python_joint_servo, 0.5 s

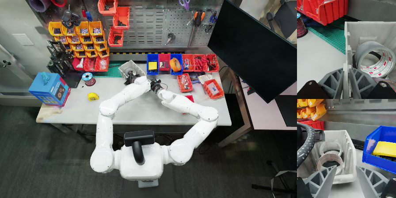R joints 1 -37 -19 -100 90 -4 -18, 640 -84 120, 85 46 -26, 48 -88 0, 32. L joints -4 -89 14 -54 -135 -5 80, 687 81 110, 69 44 -57, 54 -84 1, 4. Camera -153 -39 1189, 50 -3 -87, -10 -100 -2
right.servo_j([0.014, -0.642, -0.333, -1.739, 1.577, -0.076, -0.313])
right.gripper.move(0.032)
left.servo_j([-0.077, -1.551, 0.243, -0.940, -2.359, -0.084, 1.402])
left.gripper.move(0.004)

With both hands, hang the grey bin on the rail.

right.servo_j([-0.014, -0.735, -0.323, -1.641, 1.595, -0.094, -0.307])
left.servo_j([-0.151, -1.374, 0.320, -1.206, -2.402, -0.097, 1.322])
left.gripper.move(0.000)
